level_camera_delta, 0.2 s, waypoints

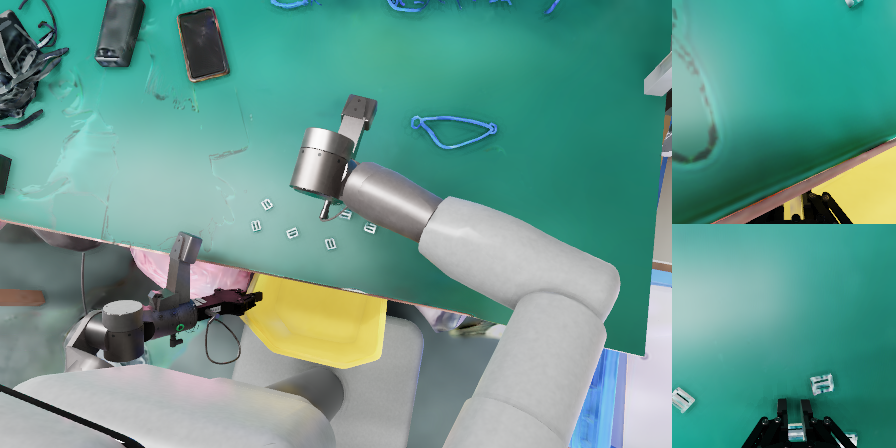R -78 863 243, 3 99 10, 94 1 -34, 13. L -276 964 80, 63 73 26, 77 -55 -33, 14. Camera 873, -11 97 22, 99 12 0

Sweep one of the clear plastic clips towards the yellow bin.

R500500500500500500501 L501500498500500500486
